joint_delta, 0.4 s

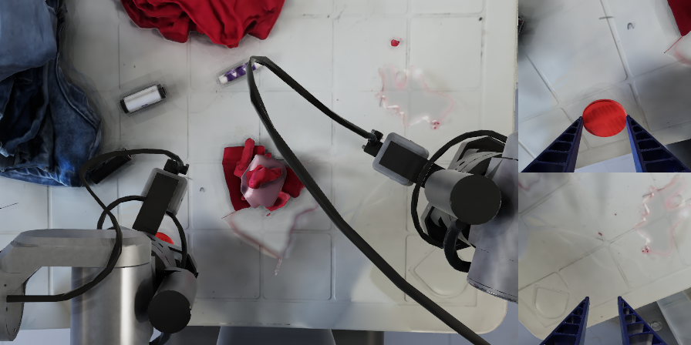R joints -54 -65 73 -125 -59 77 -77, 244 -218 92, 0 0 -100, 89 -45 0, 33. L joints -42 48 -79 -127 40 86 19, 151 138 36, 0 2 -100, -34 -94 -2, 49. Camera 311 -4 838, -7 1 -100, 1 -100 -1

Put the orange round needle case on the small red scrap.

R500500500500500500500501 L483490529479529534494486
